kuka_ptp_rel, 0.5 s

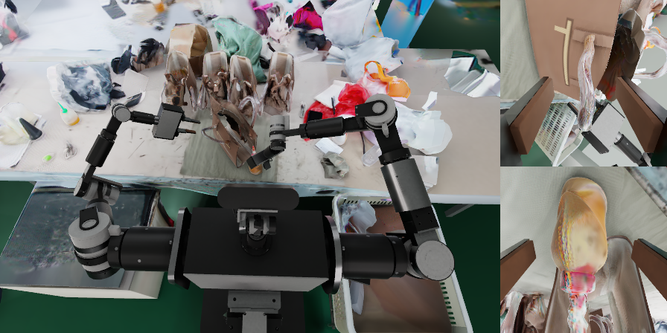R joints 17 104 -28 -77 93 50 -120, 475 -3 102, 34 23 -91, -56 83 0, 74. L joints 29 59 -52 -83 90 -73 112, 560 274 233, 27 -79 -56, 39 -44 81, 46. Camera -176 11 1160, 51 2 -86, 3 -100 0

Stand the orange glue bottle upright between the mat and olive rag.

R: PTP_REL {A1 0.00, A2 -1.57, A3 2.65, A4 -1.54, A5 -1.46, A6 2.48, A7 0.28}
R: GRIP(73.6)
L: GRIP(46.0)
